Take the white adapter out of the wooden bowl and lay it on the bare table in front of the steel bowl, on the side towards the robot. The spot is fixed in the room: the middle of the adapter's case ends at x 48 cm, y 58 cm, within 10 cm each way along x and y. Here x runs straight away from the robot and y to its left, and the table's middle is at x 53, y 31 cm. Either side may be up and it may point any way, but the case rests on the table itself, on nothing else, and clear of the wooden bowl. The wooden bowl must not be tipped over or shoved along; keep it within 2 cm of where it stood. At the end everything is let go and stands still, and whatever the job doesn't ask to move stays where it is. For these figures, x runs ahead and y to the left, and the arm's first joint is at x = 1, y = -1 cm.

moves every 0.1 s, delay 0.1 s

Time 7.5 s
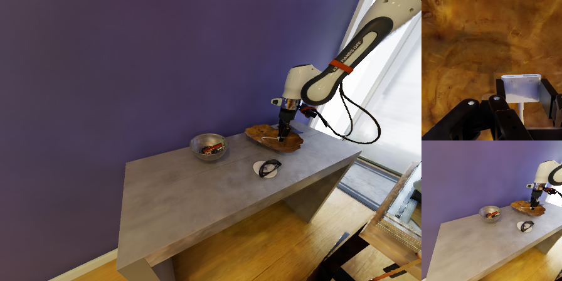C533 R593600407501600499477499403037e654452356

R440453446501483501490
R435464446501482502490
R430473450500482502490
R426478454500482502490
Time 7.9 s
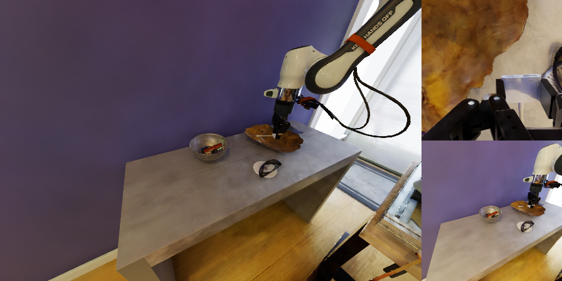C533 R576587389501600499496499400037e654447346

R422483457500482501490
R418488459501482501490
R415495460501481501490
R413500461501481501490
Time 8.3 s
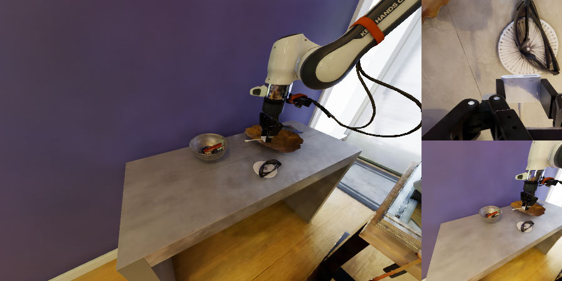C533 R556581373501600499515499401037e648449343

R411506462501481501490
R410510463500481501490
R409516464500486501490
R408522465500490501490
